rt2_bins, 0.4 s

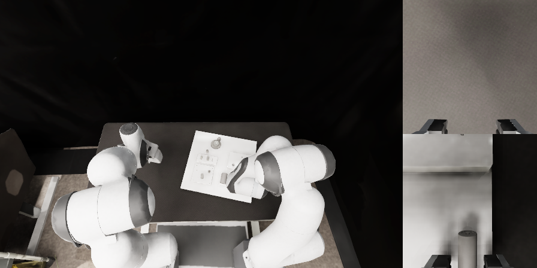R 335 -233 24, 0 0 -100, -25 -97 0, 26. L 423 311 180, 0 0 -100, -24 -97 0, 39. Camera -81 49 1200, 54 -2 -84, -3 -100 1

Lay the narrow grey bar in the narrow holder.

0 128 128 127 128 128 128 168 128 128 128 128 128 128 125
